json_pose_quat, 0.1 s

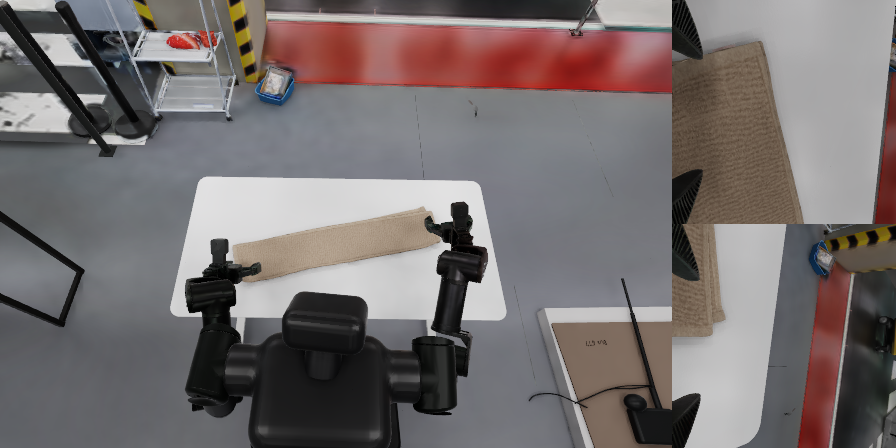R 612 -397 143, 84 4 -55, 12 -99 10, 95. L 424 301 60, 63 -20 -75, -9 -98 18, 95. Camera -110 -16 1332, 48 0 -87, 4 -100 2
{"right": {"position": [0.612, -0.397, 0.143], "rotation": [0.016, 0.876, 0.075, 0.476], "gripper": 0.095}, "left": {"position": [0.424, 0.301, 0.060], "rotation": [0.100, 0.936, -0.012, 0.338], "gripper": 0.095}}

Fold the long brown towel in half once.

{"right": {"position": [0.619, -0.385, 0.126], "rotation": [0.001, 0.896, 0.095, 0.434]}}
